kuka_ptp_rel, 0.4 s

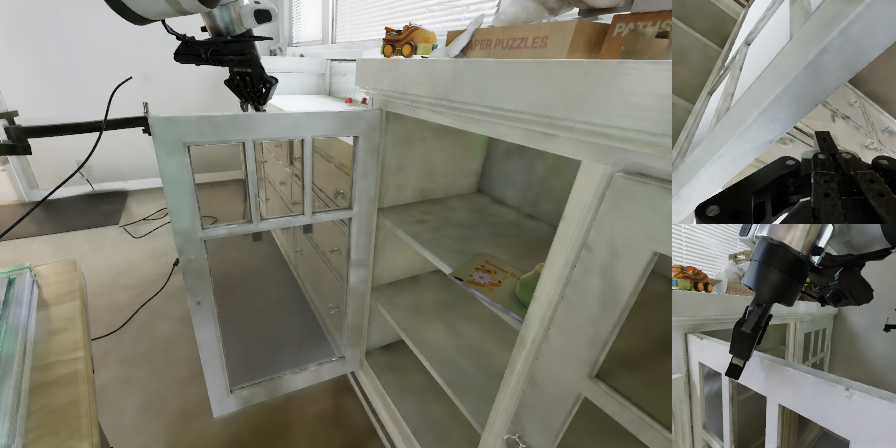R joints 36 6 -4 -133 -12 162 18, 515 327 267, 34 15 -93, -43 90 -1, 1. Camera 198 -372 377, 54 71 -45, 80 -59 2

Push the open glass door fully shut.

PTP_REL {A1 -0.07, A2 0.13, A3 0.01, A4 0.06, A5 0.05, A6 0.02, A7 -0.11}
GRIP(1.0)
